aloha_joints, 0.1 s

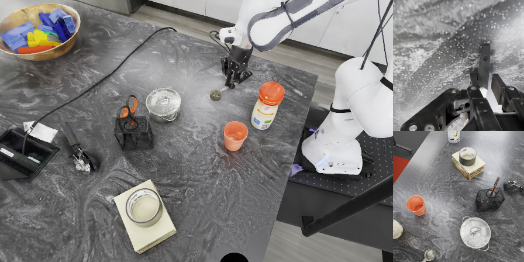R joints 22 -19 -45 -154 3 141 -84, 396 -109 21, 12 23 -97, -85 52 2, 23. Camera 344 576 737, 14 -52 -84, -96 -27 0
[0.379, -0.336, -0.789, -2.680, 0.046, 2.458, -1.459, 0.26]

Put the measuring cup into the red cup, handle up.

[0.381, -0.330, -0.791, -2.698, 0.046, 2.499, -1.465, 0.00]
